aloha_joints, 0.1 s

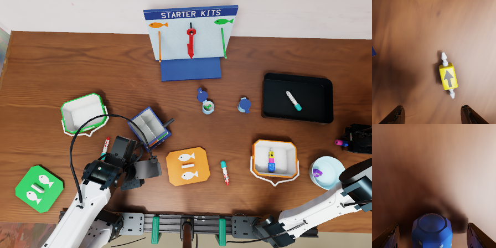R joints -47 138 110 -63 0 47, 305 -591 16, -1 2 -100, -100 9 1, 46. L joints -17 67 37 -54 10 59, 174 171 79, 7 -18 -98, -97 -22 -3, 41. Camera 145 6 874, 25 1 -97, 3 -100 0
[-0.299, 1.165, 0.644, -0.937, 0.168, 1.031, 0.42, -0.814, 2.407, 1.912, -1.092, 0.002, 0.813, 0.48]

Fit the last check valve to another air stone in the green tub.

[-0.345, 1.131, 0.580, -0.919, 0.138, 0.790, 0.43, -0.814, 2.407, 1.912, -1.092, 0.002, 0.813, 0.48]
